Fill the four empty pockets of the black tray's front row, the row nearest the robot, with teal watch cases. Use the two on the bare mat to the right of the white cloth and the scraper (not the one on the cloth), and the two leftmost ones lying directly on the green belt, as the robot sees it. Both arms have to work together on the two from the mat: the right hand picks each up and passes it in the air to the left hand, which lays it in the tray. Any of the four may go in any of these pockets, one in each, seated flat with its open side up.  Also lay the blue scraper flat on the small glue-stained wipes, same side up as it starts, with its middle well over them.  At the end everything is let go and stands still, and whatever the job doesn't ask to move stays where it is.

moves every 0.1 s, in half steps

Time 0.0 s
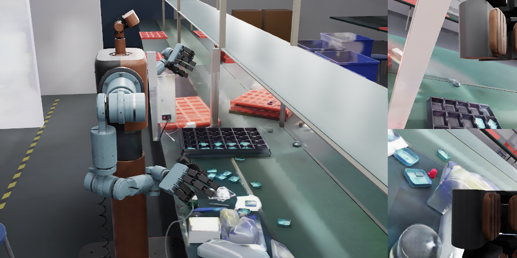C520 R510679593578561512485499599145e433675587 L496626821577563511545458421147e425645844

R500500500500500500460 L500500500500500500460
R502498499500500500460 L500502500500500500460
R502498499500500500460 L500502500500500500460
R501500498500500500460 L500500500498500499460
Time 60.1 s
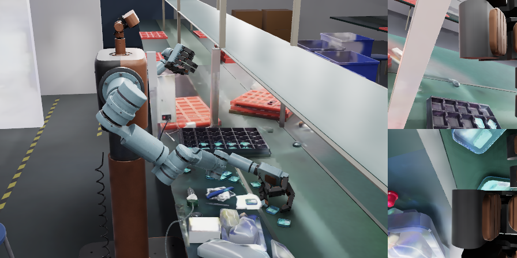C520 R572708611461571441426514566053e489654605 L496626820577563511545458422059e425645844

R500508500
R502506499498500499488
R505506497498500499488
R502502499500500500487
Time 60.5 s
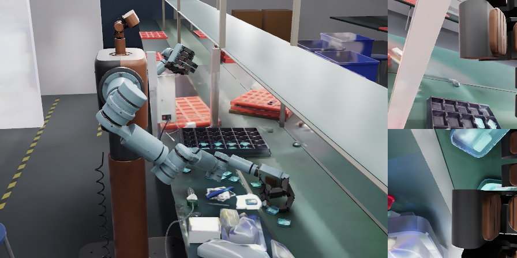C520 R572709611461571441426515566039e488654607 L496626820577563511545458422059e425645844

R500500500500500500490
hold
hold
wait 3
R505478506
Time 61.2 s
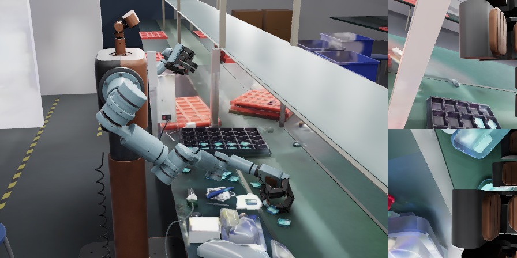C520 R572709611461570441426514566033e488654607 L496626820577563511545458422059e425645844

R509456513
R510460516
R509472511
R505486506
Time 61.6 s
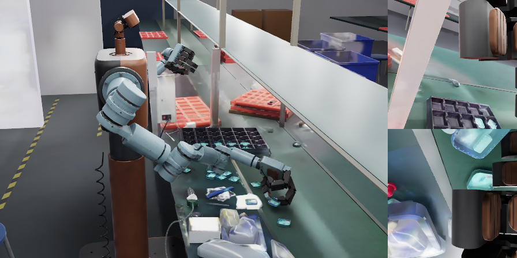C520 R574702613461570441426515566033e490652607 L496626820577563511545458422059e425645844

R501496502
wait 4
R506494502499498498500e501500498
R518478503494492494500e504498495
R531454508485486487500e504496493
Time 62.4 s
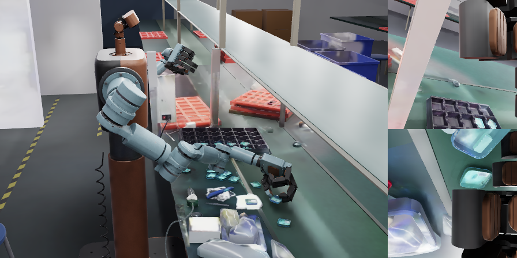C520 R576698614466570437424519562033e491652606 L496626820577563511545458422059e425645844

R541434515479480481500e507496492
R547416525472474477500e508494488
R548402534465468472500e511492485
R544390547459466469500e512492483
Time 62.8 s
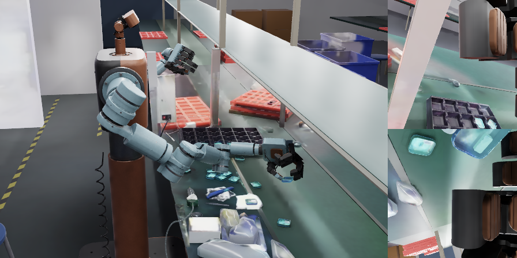C520 R586679620494556417420546538033e493650604 L496626820577563511545458422059e425645844

R533386556458466466500e511492485
R521386569456464466500e512490483
R507394578454466465500e512490483
R494402582452466464500e511490485
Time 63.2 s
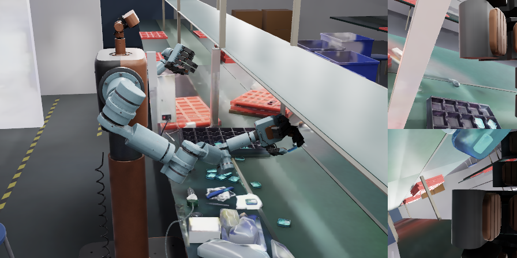C520 R590655636528522407431572496033e495648601 L496626820577563511545458422059e425645844

R482414585454468465500e512490483
R473430580458472466500e510490486
R464444577461474469500e509492486
R463460566466478475500e507492485
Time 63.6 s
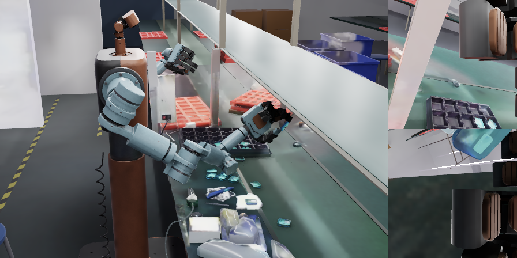C520 R583641654548484414454579460033e497646598 L496626820577563511545458422059e425645844

R467474553473482479500e505494489
R474482538480488483500e504496493
R483492522488494490500e503496497
R493498508495496496500e501498498
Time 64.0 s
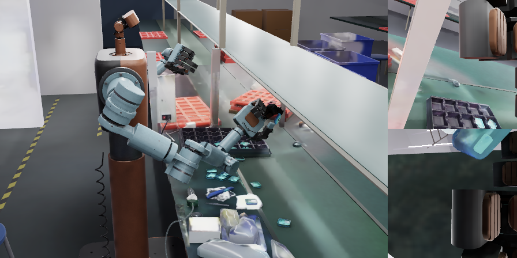C520 R578638661553468421466577446033e498646597 L496626820577563511545458422059e425645844

hold
hold
hold
hold
R497498503498500499500e500500500
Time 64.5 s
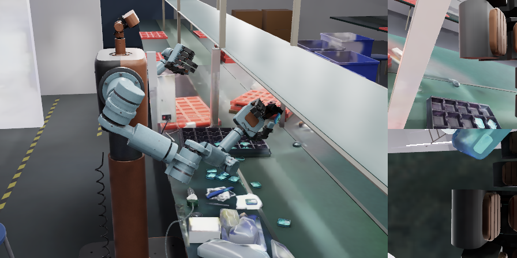C520 R578637661553468422467577446033e498645596 L496626820577563511545458422059e425645844

R488494517492496493500e501498498
R473490534483488486500e504496495
R458490548475484480500e505494491
R445494556470480474500e505494489
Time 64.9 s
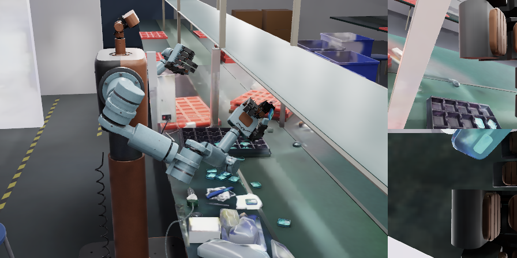C520 R571636669555451433481571432033e499645595 L496626820577563511545458422059e425645844

R430502564465476470500e506492487
R419512565461476465500e507490483
R408524562457474462500e507488483
R401538555455472461500e508488480
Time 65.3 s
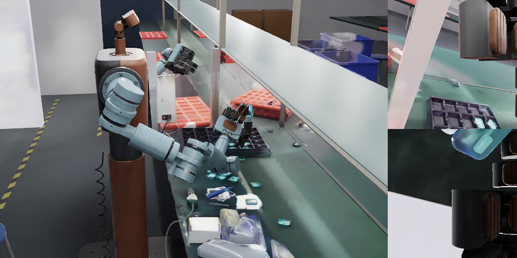C520 R552639683547420463513548413033e500643592 L496626820577563511545458422059e425645844

R398550546456470459500e508488480
R395560535460470460500e507488483
R399570521462472461500e507488483
R407574509463472464500e505490483
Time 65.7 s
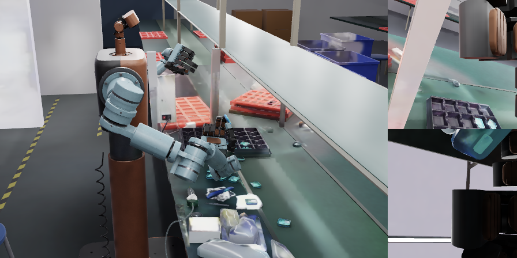C520 R530653690524403499543512410033e502640588 L496626820577563511545458422059e425645844

R417572497468474467500e505490483
R430566491473478471500e504492487
R445556487478482476500e504494489
R460542488486486483500e502496492
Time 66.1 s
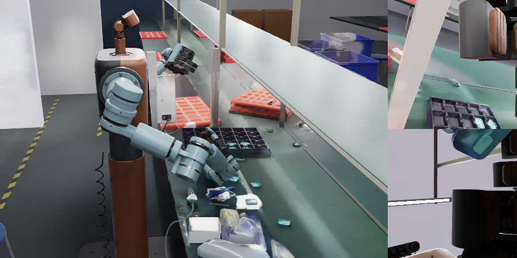C520 R516666689503402519556486418033e503639586 L496626820577563511545458422059e425645844

R478524491492492491500e501498496
R492510498e501498498
hold
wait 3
L498508506496498505500e498500499
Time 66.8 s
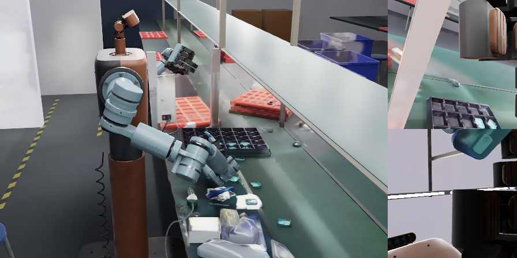C520 R514668688500402522558482420033e503639585 L496626821577563511546458422059e425646844

L492528520488494517500e487508496
L479556540477486535500e473518492
L464580556464478548500e458526487
L446598565455474557500e443530482
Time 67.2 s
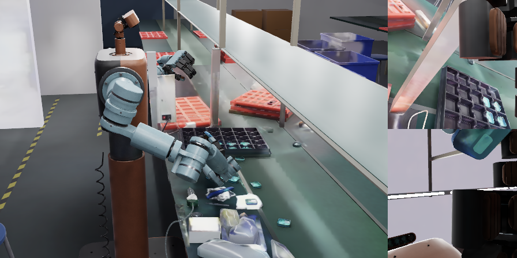C520 R514668688500402522558482420033e503639585 L490639830554584503567459438059e418650842

L424610571446470565500e433528481
L400614572441464568500e421526478
L378610569439460569500e413520475
L364596563440458567500e411510475
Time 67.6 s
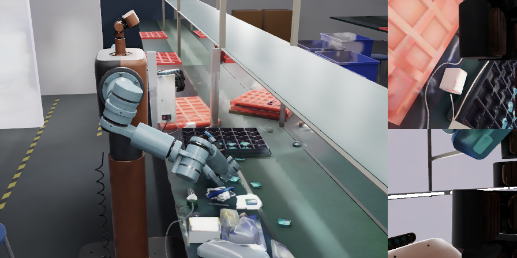C520 R514668688500402522558482420033e503639585 L467662845510595469595482474059e402654838

L357578556441456561500e413500475
L357558550446456552500e419492477
L368540541453460544500e428486482
L386524532462464536500e440484484
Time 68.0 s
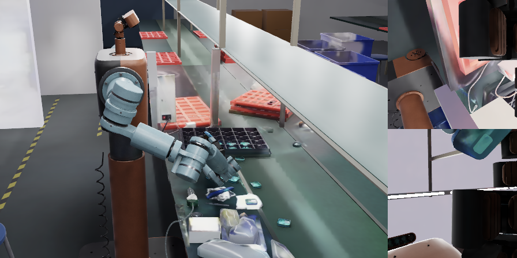C520 R514668688500402522558482420033e503639585 L439673855492576435599515506059e386653834

L413512524473472525500e455486488
L448506513485484514500e475490494
L480502504494494506500e490496499
hold
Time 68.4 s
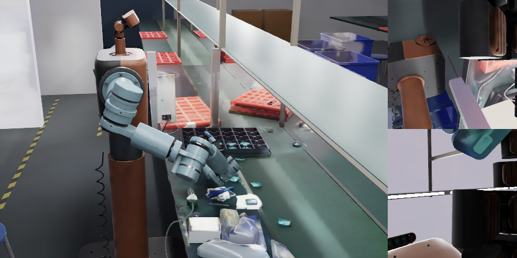C520 R514668688500402522558482420033e503639585 L429674857493568427596525514059e381651832

hold
hold
hold
L497504495e499502498
L488510478496504501500e490508486
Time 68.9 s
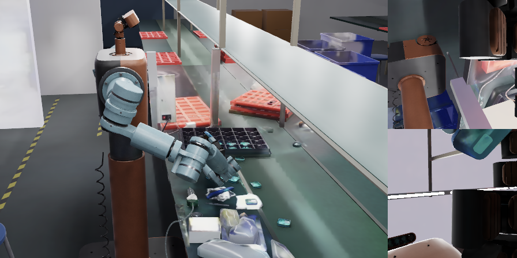C520 R514668688500402522558482420033e503639585 L428674856492568427596525513059e380652830

L475518453489506501500e478512470
L464526426485506502500e465520450
L454530404480508502500e456524432
L450528384477510501500e454522419
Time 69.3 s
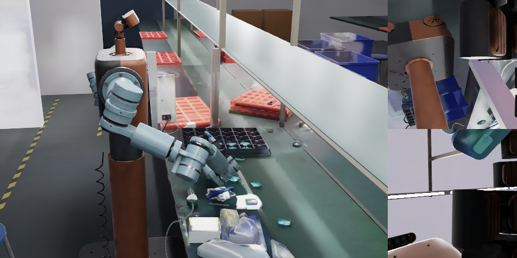C520 R514668688500402522558482420033e503639585 L421679839487558420596527505059e373655819

L451520366473512500500e452522404
L454512352471512497500e454518390
L459500341470510495500e460512379
L469486336469510491500e469506369
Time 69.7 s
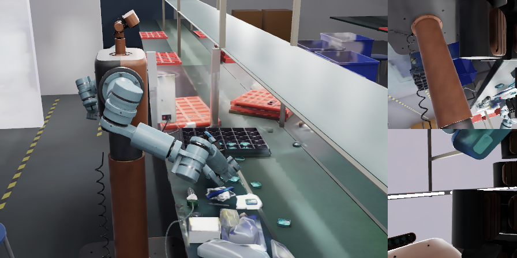C520 R514668688500402522558482420033e503639585 L411680807481540410597524490059e364659796

L480472335471510487500e480500366
L491460338473510485500e493494366
L500450349476508484500e503488367
L511442361478506483500e514482374
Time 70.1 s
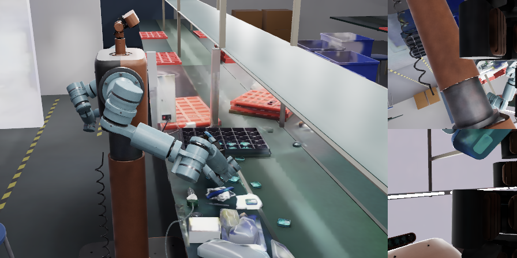C520 R514668688500402522558482420033e503639585 L410671774477525406597510479059e363657769

L519436376483504482500e523478384
L525436393487502481500e530476394
L528440410491502483500e534476410
L526446429492502485500e533478426
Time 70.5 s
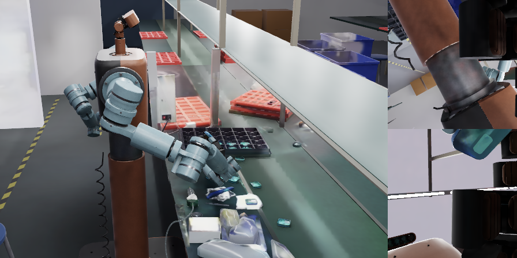C520 R514668688500402522558482420033e503639585 L415658752477519404597495476059e369653748

L523456446495500488500e530480442
L520468462499498491500e524484457
L513480479e514490475
L504492493e505496491
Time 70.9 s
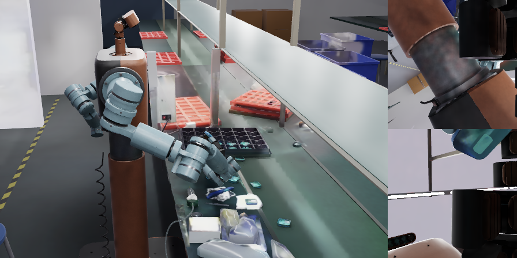C520 R514668688500402522558482420033e503639585 L418652745479518404597490477059e373650740

hold
hold
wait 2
L507504496501502498500e504502501
L532512485504504495500e511508499
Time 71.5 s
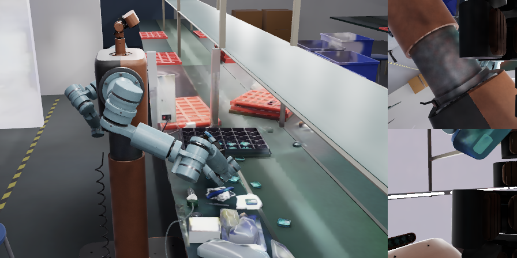C520 R514668688500402522558482420033e503639585 L420653744478519404596489476059e374650739

L562522469509506490500e522514496
L586526453517508486500e530520497
L604524436525510480500e539522497
L616520421533512475500e545524497
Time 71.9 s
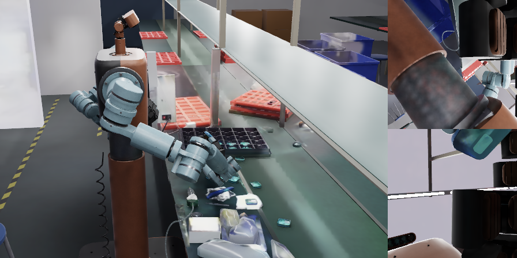C520 R514668688500402522558482420033e503639585 L440659732475537411593483467059e381654739

L621510412542512467500e549526498
L620500409548508458500e551524499
L615490412552504453500e551520499
L608478422553498449500e548516500
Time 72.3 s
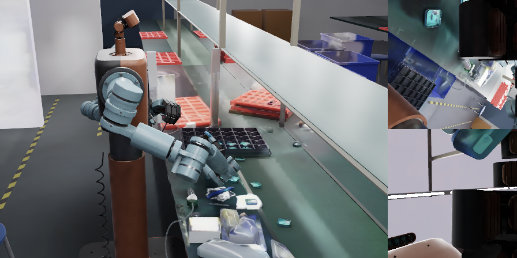C520 R514668688500402522558482420033e503639585 L465660713490574433584471455059e391658738

L597468436552494447500e544514501
L584462451547492450500e539512502
L569460467539490455500e533510502
L550464480530490465500e524506503
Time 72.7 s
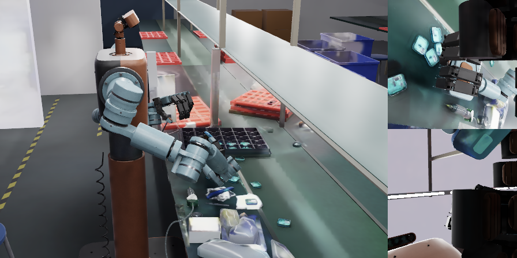C520 R514668688500402522558482420033e503639585 L482653704523589461575459449059e398661739

L528476490517494480500e514504502
L509490497504498493500e508502500
hold
hold
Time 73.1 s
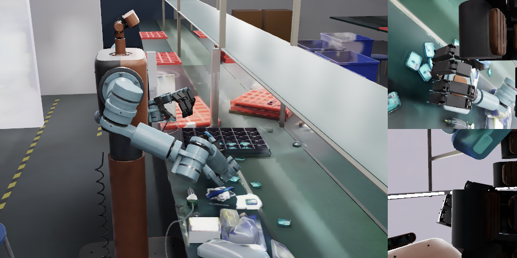C520 R514668688500402522558482420033e503639585 L485651703529590466574457448059e399661739

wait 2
L504502495505502497500e505504504
L512508483516502490500e510508509
L520516469528504477500e514514517
L524522457542506467500e520520525
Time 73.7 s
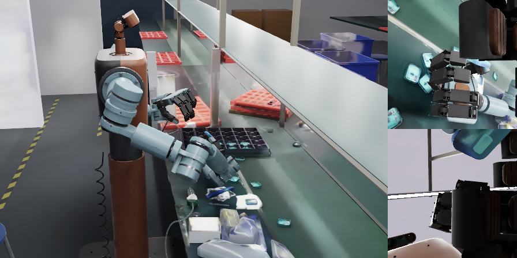C520 R514668688500402522558482420033e503639585 L488654699539590480567457440059e402663741

L529524453551506457500e524522530
L531524453556506448500e529524534
L531520455560508441500e534524540
L529516461561508437500e538524541
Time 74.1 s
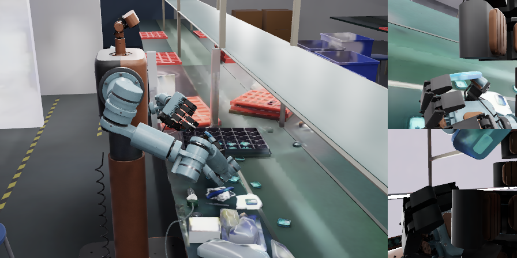C520 R514668688500402522558482420033e503639585 L495659689572568514548465420059e408668749

L528508471554508439500e534520538
L522504477546508445500e531516535
L515500484537506455500e525512529
L507500490521504473500e514506517
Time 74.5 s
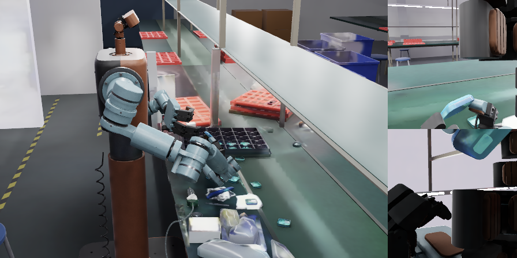C520 R514668688500402522558482420033e503639585 L500659685592531525533477409059e414671755

L503498497507502490500e505502506
hold
hold
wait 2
L506502502501500498500e500500500
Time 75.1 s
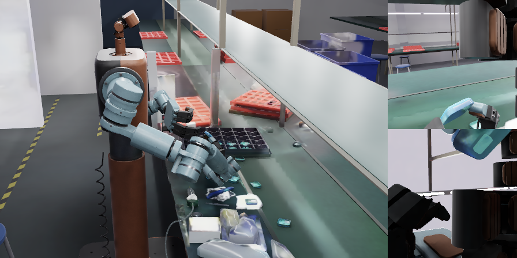C520 R514668688500402522558482420033e503639585 L500659685593527526532478408059e414671755

L525504506501500490500e508502502
L546506512503500482500e517504507
L557508518504500480500e523504507
L553506518501500482500e520502508
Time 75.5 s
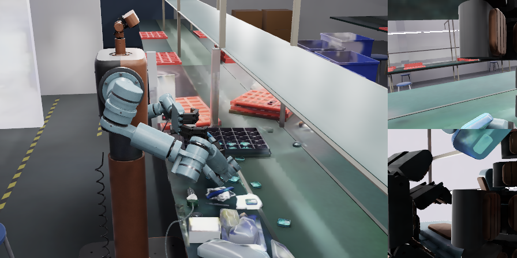C520 R514668688500402522558482420033e503639585 L509660687596513525528476407059e417672756

L535504515499498489500e513502506
L515504507e505502504
hold
hold
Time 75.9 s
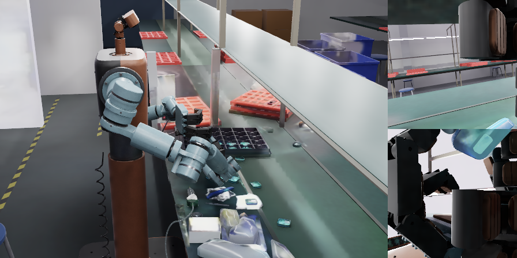C520 R514668688500402522558482420033e503639585 L513660688596511526528475407059e419672757

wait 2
L502502501500500500492
L502502501500500500492
L502502501
L504504501
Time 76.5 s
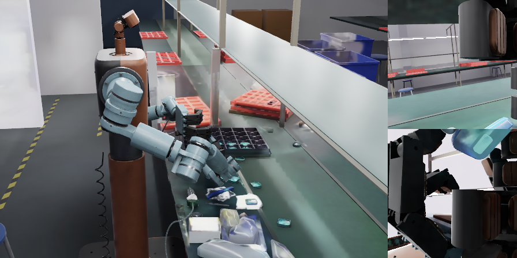C520 R514668688500402522558482420033e503639585 L513661688596510526528475407051e419672757

L504504501
L504504501
L504504501
L504504501
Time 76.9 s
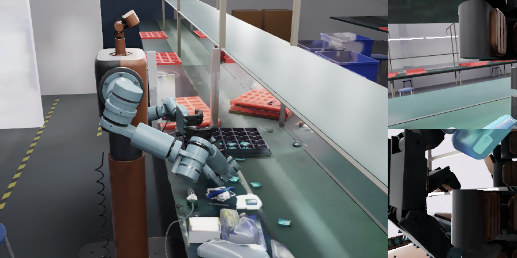C520 R514668688500402522558482420033e503639585 L513661688596510526528475407051e419672757

L504504501
L504502499500500500490
L505502497500500500490
L503502497
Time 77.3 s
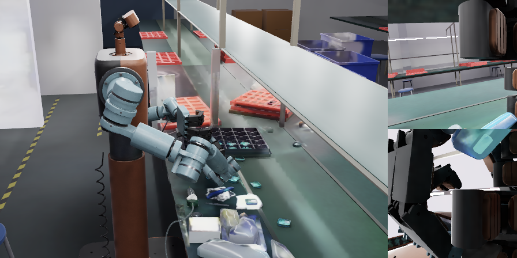C520 R514668688500402522558482420033e503639585 L514662688596510526528475407041e420672758

L502502499500500500491
L502500501500500500489
hold
hold
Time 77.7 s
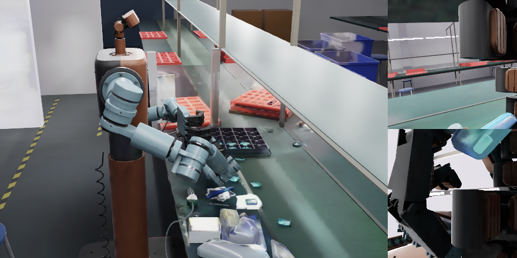C520 R514668688500402522558482420033e503639585 L514662688596510526528475407034e420672757

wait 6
R500498500500500500521
R501500498500500500522
R502500501500500500512 L498498499
R502502501500500500508
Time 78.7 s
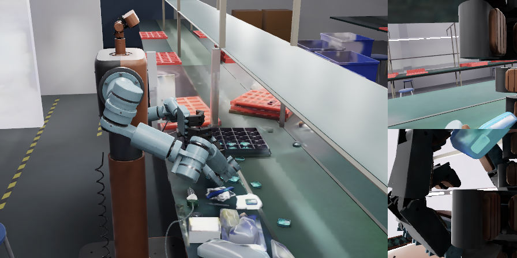C520 R514668688500403522558482420041e503638585 L515662688596510526528475407033e420672757

R502502501500500500508 L500486500
R502502501500500500505 L500476500
L500470500
L500478500
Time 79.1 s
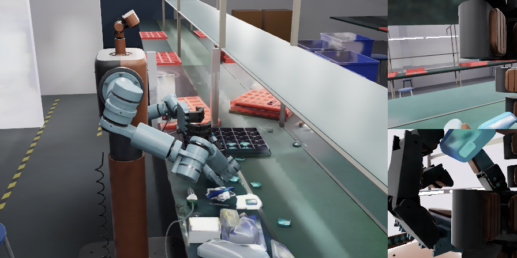C520 R514669688499403522558481420049e503639585 L514658688596511526528474407032e422671756

R504500489 L499482504
R507498477 L498482508
R510498474 L498480508
R510498476 L496482507
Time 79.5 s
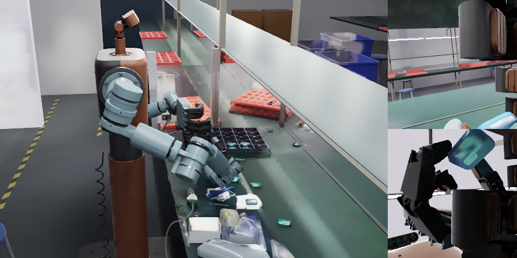C520 R516668684500402522557482420049e503638583 L514654689596511526528474407032e423671756

R507498477 L496484507
R506498481 L498486506
R514476462500500500509 L512472514
R521456439500500500509 L526458525
